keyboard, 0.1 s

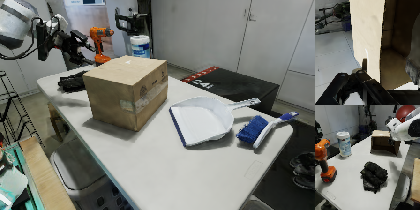R -271 220 726, 88 41 -24, -38 91 19, 62. Camera 438, -2 54 84, 100 3 0

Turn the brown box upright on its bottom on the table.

> d9 f4 s3 x1
